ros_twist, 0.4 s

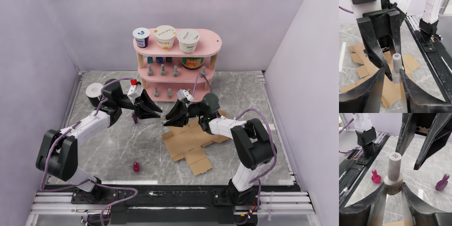R 255 0 225, -27 96 5, 96 27 -2, 25. L 270 29 268, -20 -98 0, -98 19 5, 26. Camera -187 -25 966, 54 1 -84, 1 -100 0

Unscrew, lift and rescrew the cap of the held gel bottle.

right_twist: {linear: {x: -0.001, y: 0.000, z: 0.001}, angular: {x: 0.00, y: 0.00, z: 0.00}}
right_gripper: {position: 0.000}
left_twist: {linear: {x: 0.029, y: 0.077, z: 0.018}, angular: {x: 0.00, y: -0.01, z: 0.17}}
left_gripper: {position: 0.026}
